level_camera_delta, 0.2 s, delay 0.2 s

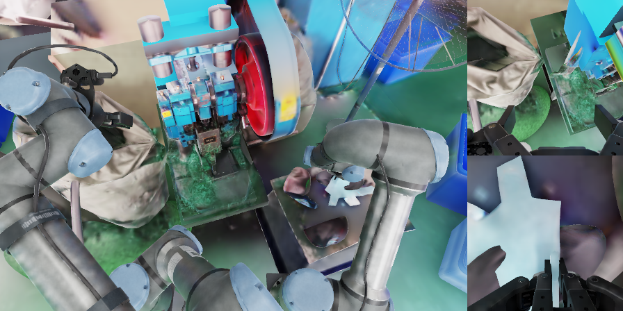R 466 1167 626, -1 100 -1, -83 0 55, 9. L -326 590 473, 3 88 48, 100 -3 -1, 88. Camera 1053, 0 84 54, 100 0 0

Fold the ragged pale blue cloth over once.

R520499490501509500491 L500500500500500500501
